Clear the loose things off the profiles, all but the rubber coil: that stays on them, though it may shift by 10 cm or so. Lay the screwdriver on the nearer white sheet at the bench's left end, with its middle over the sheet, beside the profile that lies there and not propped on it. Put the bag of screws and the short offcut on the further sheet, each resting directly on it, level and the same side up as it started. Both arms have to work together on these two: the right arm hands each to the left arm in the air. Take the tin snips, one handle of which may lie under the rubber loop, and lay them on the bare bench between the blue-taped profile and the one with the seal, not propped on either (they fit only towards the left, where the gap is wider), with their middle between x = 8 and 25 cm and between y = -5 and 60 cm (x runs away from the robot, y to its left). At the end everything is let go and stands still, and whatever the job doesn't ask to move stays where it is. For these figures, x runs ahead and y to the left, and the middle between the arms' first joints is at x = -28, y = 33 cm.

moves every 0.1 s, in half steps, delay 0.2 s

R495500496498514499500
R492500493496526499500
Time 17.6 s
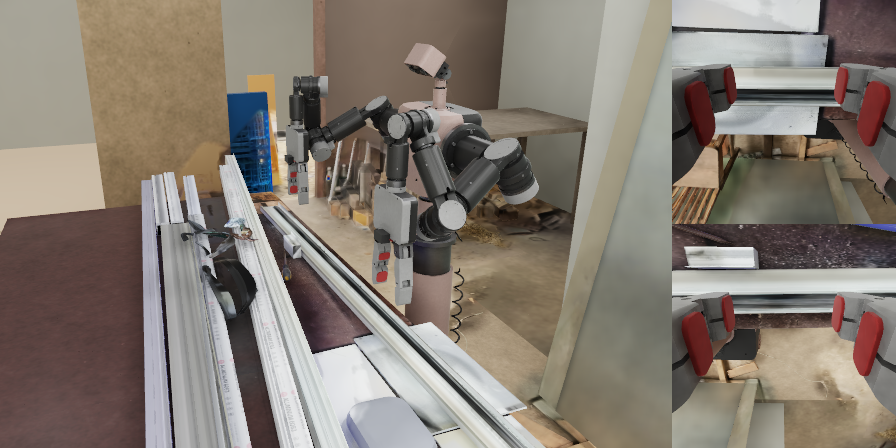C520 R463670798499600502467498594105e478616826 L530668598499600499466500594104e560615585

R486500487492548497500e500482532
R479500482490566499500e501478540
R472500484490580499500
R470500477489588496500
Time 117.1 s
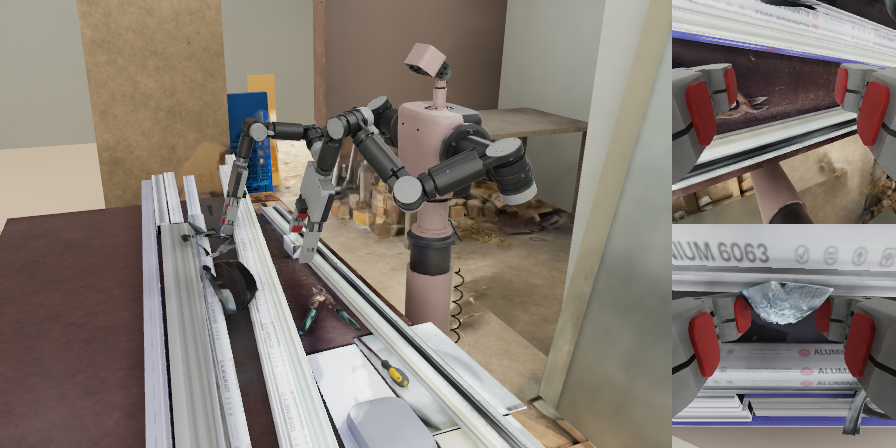C520 R390706812473596494522500402066e478617824 L470665669474590534477460589106e541610618

R500502500500500500496
R498504499
hold
R501500498500500500511
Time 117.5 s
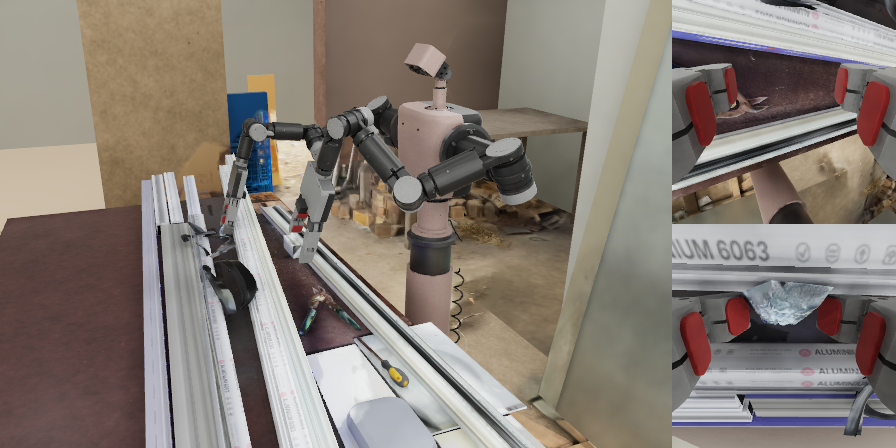C520 R390706812473596494522500402045e478617824 L470665669474590534477460589106e541610618

hold
R500500500500500500509
hold
R500500500500500500509
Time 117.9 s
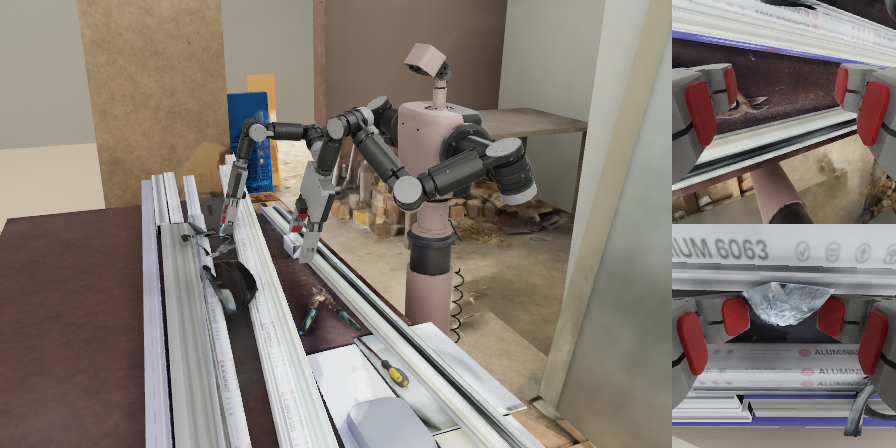C520 R390706812472596494522500402049e478617824 L470665669474590534477460589106e541610618

hold
R500500500500500500509
hold
R500500500500500500508
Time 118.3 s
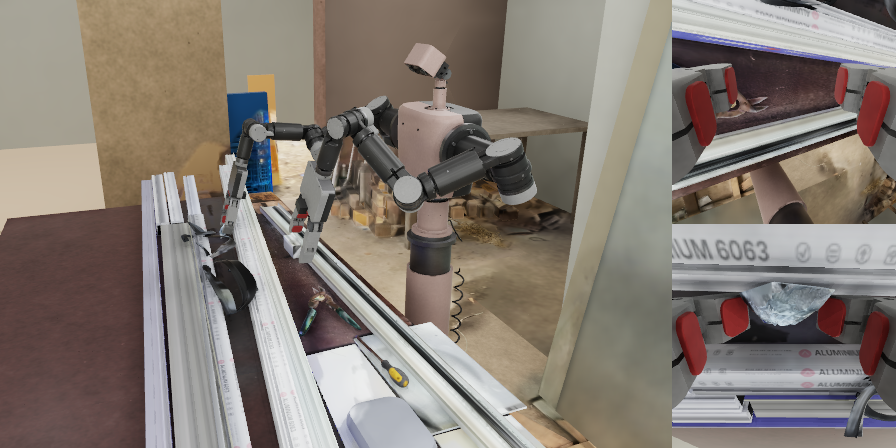C520 R390706812472596494522500402048e478617824 L470665669474590534477460589106e541610618

hold
R500500500500500500508
hold
R500500500500500500508
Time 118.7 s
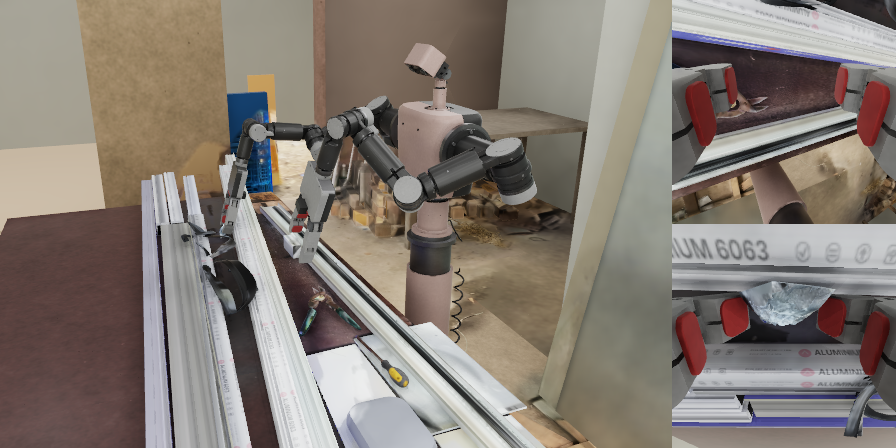C520 R390706812472596494522500402048e478617824 L470665669474590534477460589106e541610618

hold
R500500500500500500508
hold
R500500500500500500508
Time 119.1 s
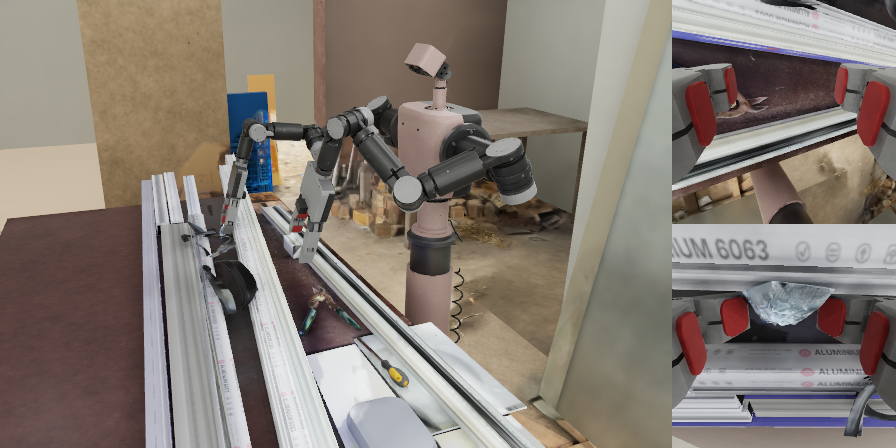C520 R390706812472596494522500402049e478617824 L470665669474590534477460589106e541610618

hold
R500500500500500500508
hold
R500500500500500500507
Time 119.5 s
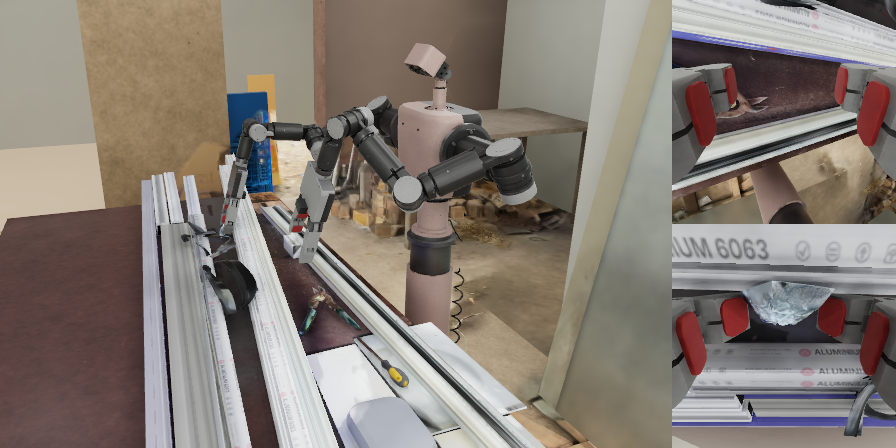C520 R390706811472596494522500402048e478617824 L470665669474590534477460589106e541610618

hold
R500500500500500500508
hold
R500500500500500500507
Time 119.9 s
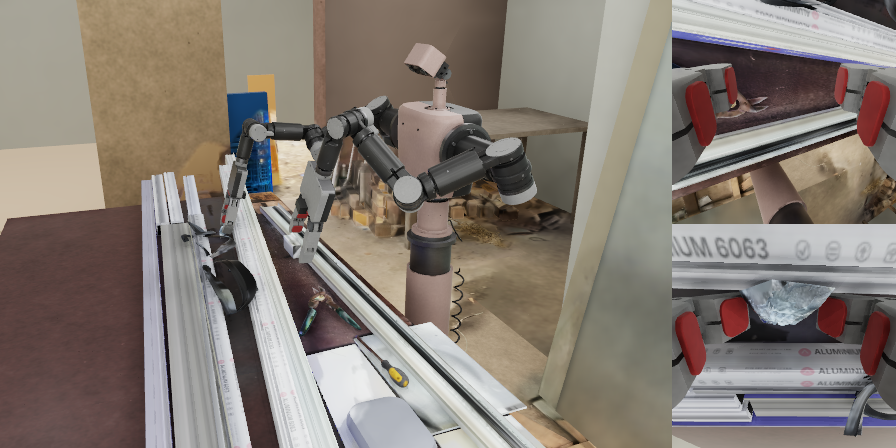C520 R390706811472596494522500402049e478617824 L470665669474590534477460589106e541610618

hold
R500500500500500500507
hold
R500500500500500500507
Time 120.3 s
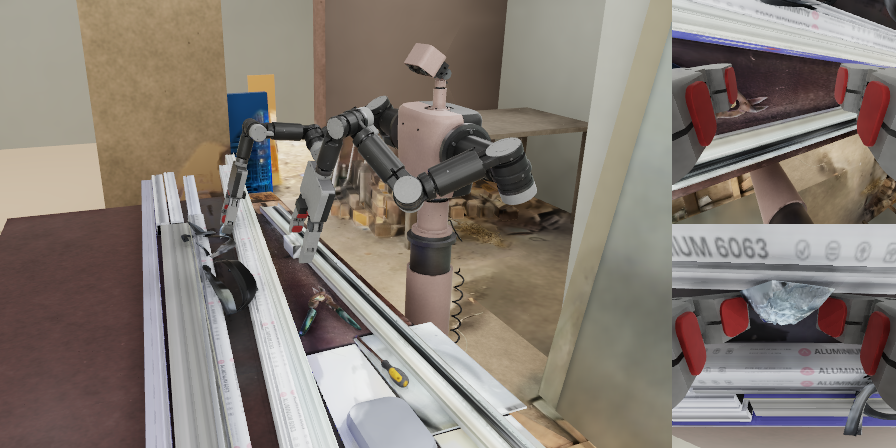C520 R390706811472596494522500403049e478617824 L470665669474590534477460589106e541610618

hold
R500500500500500500507
hold
R500500500500500500507
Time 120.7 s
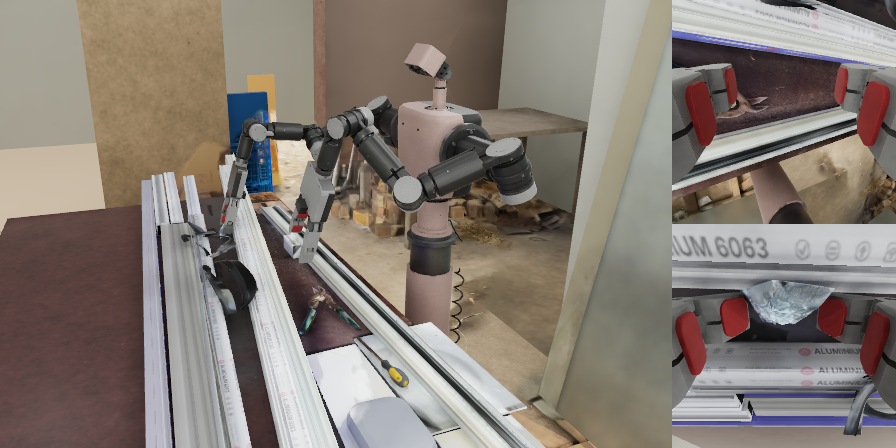C520 R390706811472596494522500403049e478617824 L470665669474590534477460589106e541610618

hold
R500500500500500500507
hold
R500500500500500500507
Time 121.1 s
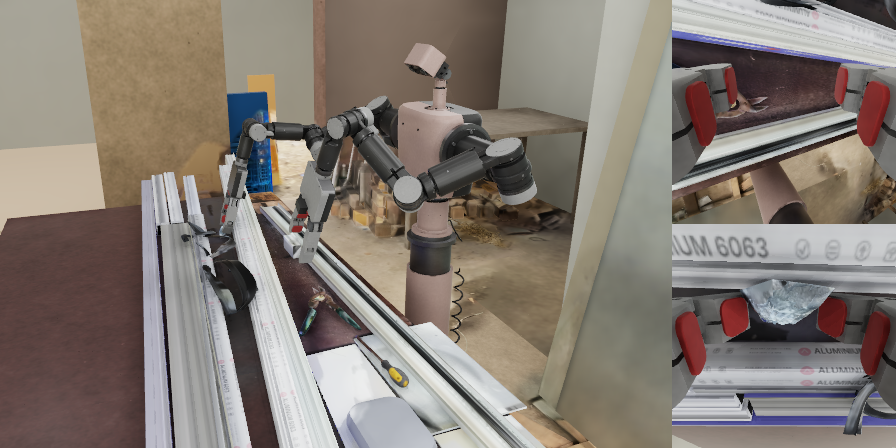C520 R390706811472596494522500403049e478617824 L470665669474590534477460589106e541610618

hold
R500500500500500500507
hold
R500500500500500500507
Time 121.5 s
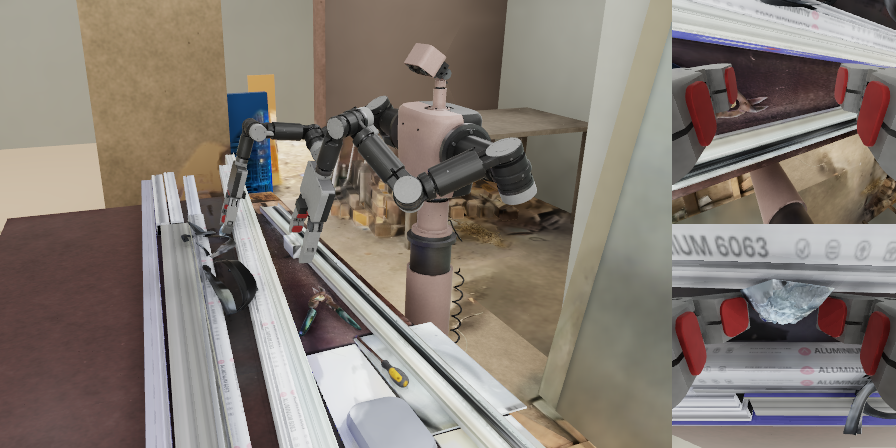C520 R390706811472596494522500403049e478617824 L470665669474590534477460589106e541610618

hold
R500500500500500500507
hold
R500500500500500500507
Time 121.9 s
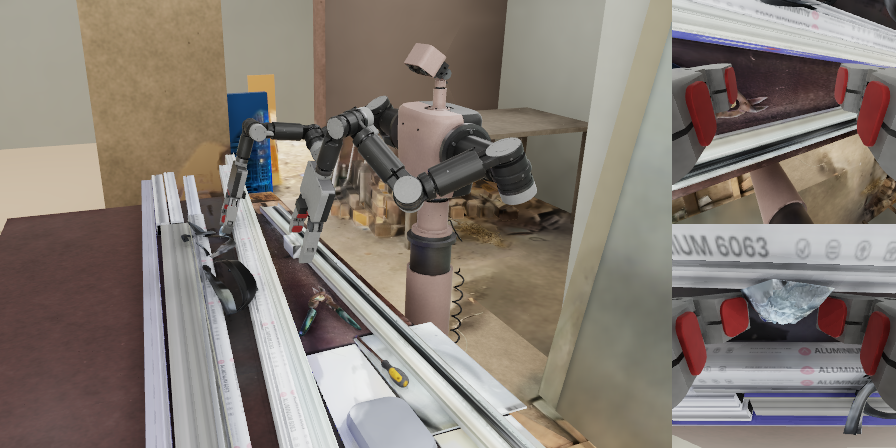C520 R390706811472596494522500403049e478617824 L470665669474590534477460589106e541610618

hold
R500500500500500500507
hold
R502500501500500500508
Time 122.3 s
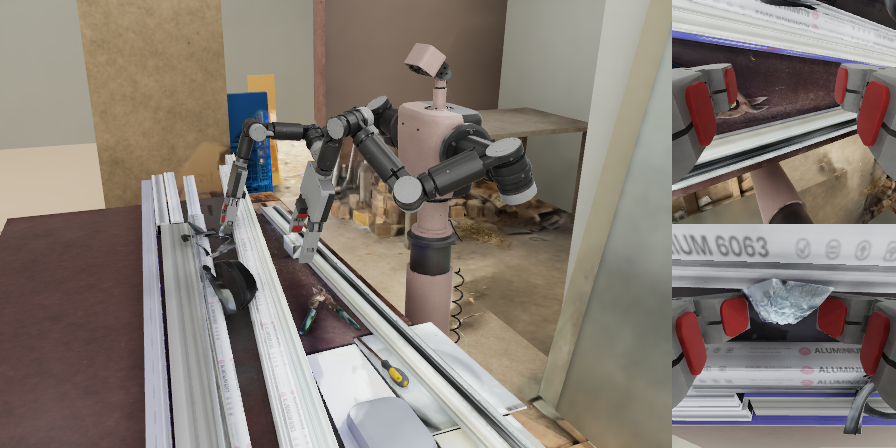C520 R390706811472596494522500403048e478617824 L470665669474590534477460589106e541610618

hold
R500502500500500500508
hold
R500500500500500500508
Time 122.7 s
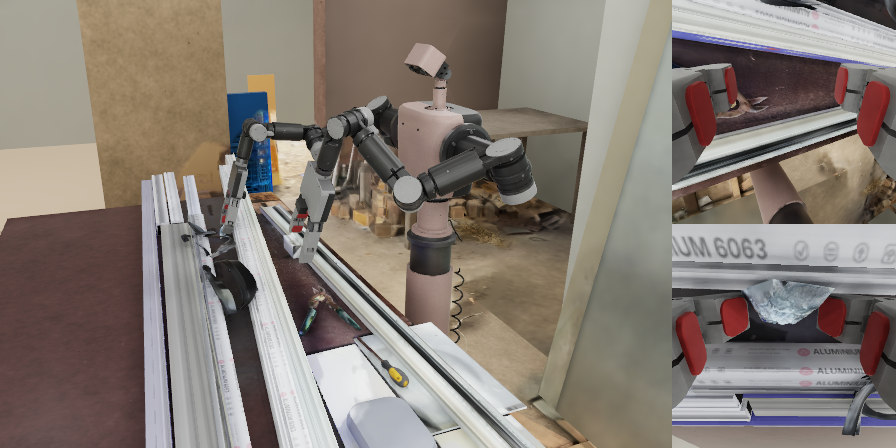C520 R390706811472596494523500403048e478617824 L470665669474590534477460589106e541610618

hold
R500500500500500500509
hold
R500500500500500500509
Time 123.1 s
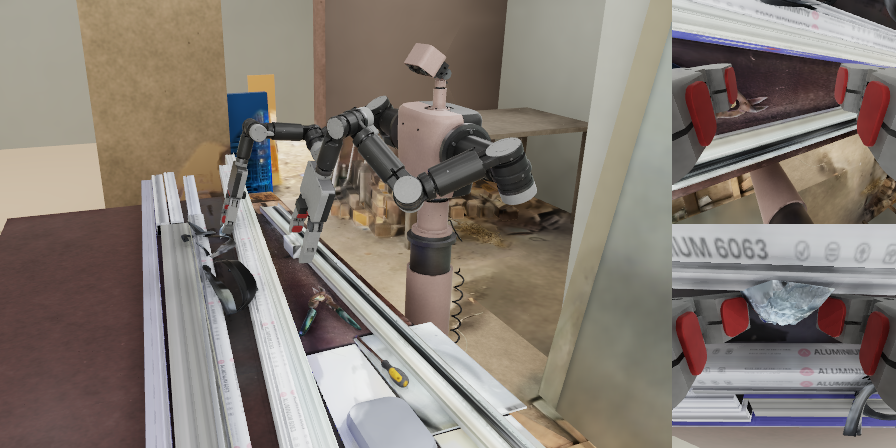C520 R390706811472596494522500403047e478617824 L470665669474590534477460589106e541610618

hold
R500500500500500500509
hold
R500500500500500500509
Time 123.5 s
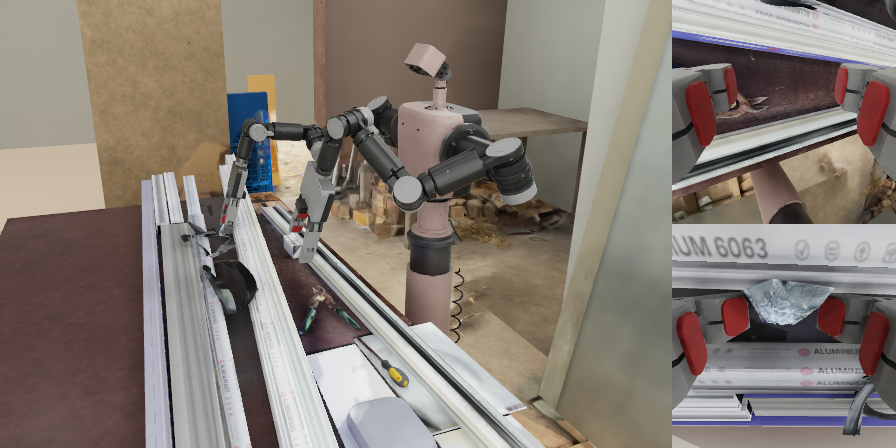C520 R390706811472596494523500403049e478617824 L470665669474590534477460589106e541610618

hold
R500500500500500500509
hold
R500500500500500500509
